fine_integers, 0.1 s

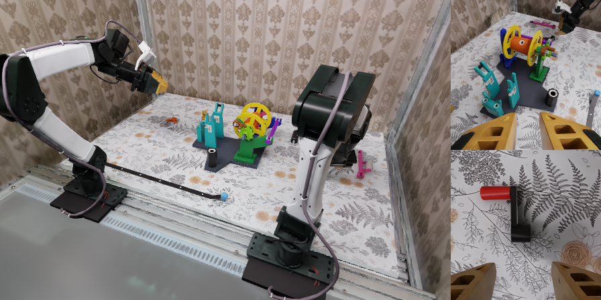R 339 -356 65, 43 13 -89, 34 -94 3, 45. L 262 182 278, 41 -81 -43, -89 -46 3, 19. Camera -405 -304 598, 76 31 -58, 38 -92 0
33892,-35631,6518,-29614,-5222,-7046,4492,26185,18218,27839,19419,-11525,12070,1866

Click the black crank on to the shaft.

33896,-35633,6536,-29615,-5223,-7054,4606,26189,18235,27511,19519,-11421,11939,1744
